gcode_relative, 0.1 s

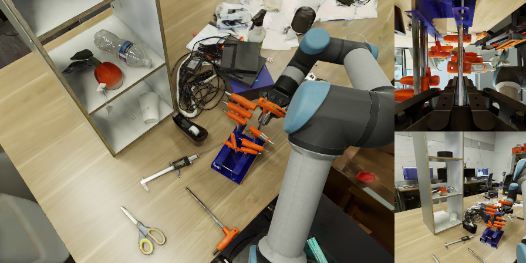R 452 -247 191, -23 94 -24, -97 -23 2, 9. Camera 214 228 1048, 36 -28 -89, -64 -76 -2

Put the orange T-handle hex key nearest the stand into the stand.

G91 G1 X-0.4 Y-2.5 Z-0.8 A1.1 B-0.3 C0.1 S0.0
